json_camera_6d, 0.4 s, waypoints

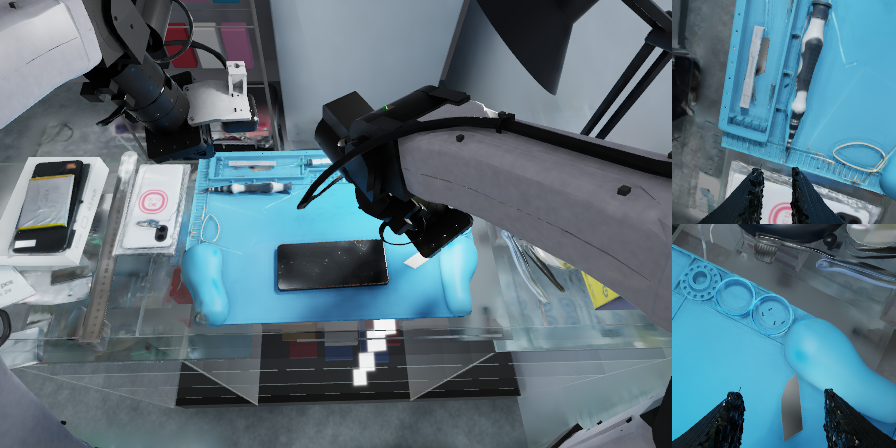R 138 -7 527, 49 14 86, 51 76 -41, 40. L -180 -104 551, 15 26 95, 23 93 -29, 17. Camera 561, 2 -48 -87
{"right": {"position": [0.138, -0.007, 0.527], "rotation": [0.706, -0.639, -0.305, 0.508, 0.757, -0.411], "gripper": 0.040}, "left": {"position": [-0.180, -0.104, 0.551], "rotation": [0.961, -0.262, -0.082, 0.228, 0.929, -0.291], "gripper": 0.017}}

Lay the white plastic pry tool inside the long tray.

{"done": true}
